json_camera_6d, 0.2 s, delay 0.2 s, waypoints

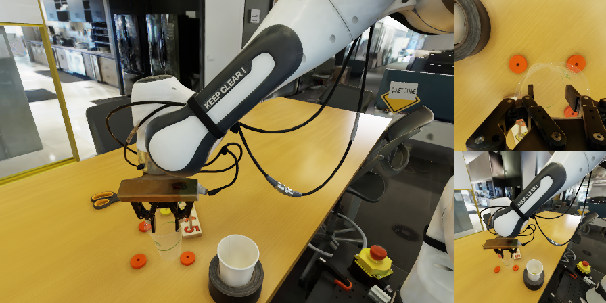R -147 180 580, -5 90 43, -99 0 -11, 51. Camera 516, 5 -90 -44
{"arm": {"position": [-0.147, 0.180, 0.580], "rotation": [0.102, 0.431, -0.897, -0.994, 0.000, -0.113], "gripper": 0.051}}

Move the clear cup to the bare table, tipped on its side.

{"arm": {"position": [-0.141, 0.186, 0.585], "rotation": [0.103, 0.442, -0.891, -0.993, 0.002, -0.114], "gripper": 0.052}}
